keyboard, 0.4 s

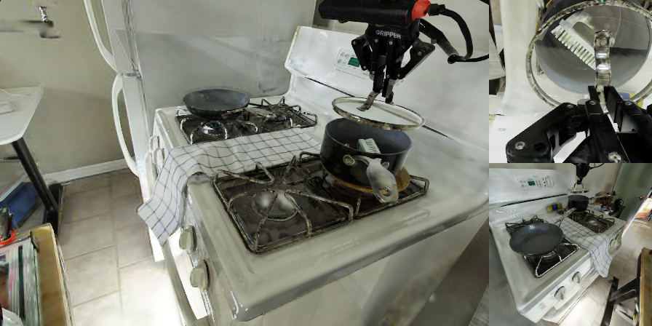R 263 127 481, 25 95 17, -56 0 83, 16. Camera 348, 2 53 85, 100 -4 0

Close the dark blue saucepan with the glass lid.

> f11 s1 x16
